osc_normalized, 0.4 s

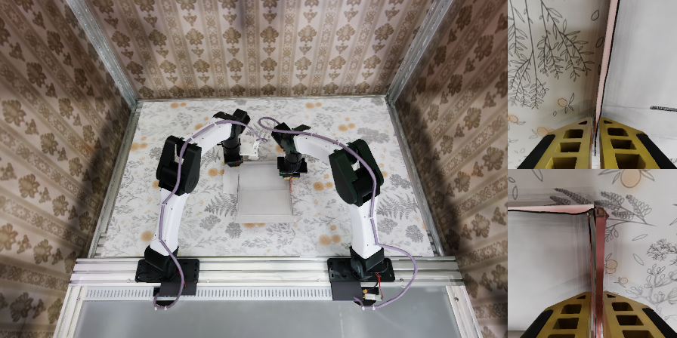R 334 -105 22, -1 0 -100, 0 -100 0, 5. L 401 106 20, 1 -1 -100, -99 -12 -1, 1. Camera -169 0 946, 50 3 -86, 0 -100 -3

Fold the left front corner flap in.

[0.011, 0.001, 0.000, 0.001, -0.014, 0.005, 0.99, -0.023, -0.006, 0.000, 0.001, 0.007, 0.301, 1.00]
